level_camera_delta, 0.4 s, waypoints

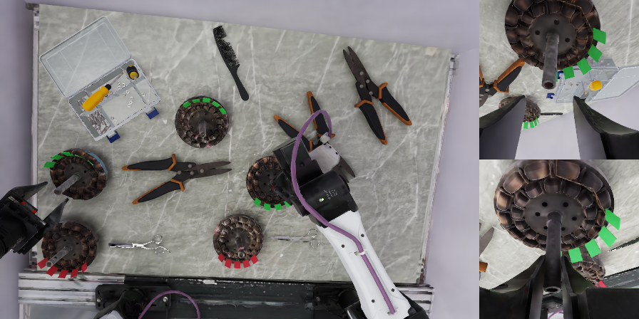R 151 695 -142, 1 100 -3, 75 -3 -67, 16. L -356 647 -147, 5 98 21, -69 -12 72, 50. Camera 804, 8 99 -11, 100 -8 0

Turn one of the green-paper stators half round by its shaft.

R491506504503530502484 L500500500500500500501
